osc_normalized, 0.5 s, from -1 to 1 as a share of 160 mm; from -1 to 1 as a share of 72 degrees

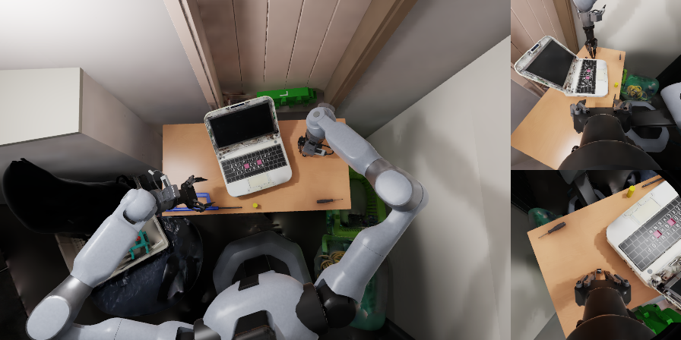R 465 -343 12, -14 11 -98, 63 78 0, 27. L 425 52 126, -1 -65 -76, -100 -4 4, 87. Camera 284 -81 1363, 13 -4 -99, -31 -95 0

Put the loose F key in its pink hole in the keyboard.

[0.018, 0.010, 0.021, -0.001, -0.007, 0.006, 0.40, 0.000, 0.000, 0.000, 0.000, 0.000, 0.000, -0.92]
